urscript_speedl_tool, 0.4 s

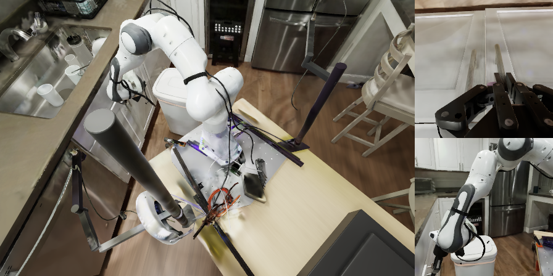R -537 1010 844, -36 93 8, -20 0 -98, 12. Camera 765, 0 87 49, 100 0 0

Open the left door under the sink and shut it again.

speedl(in_tool([0.139, 0.021, -0.048, 0.12, 0.10, 0.36]), a=5)
rq_move(255)
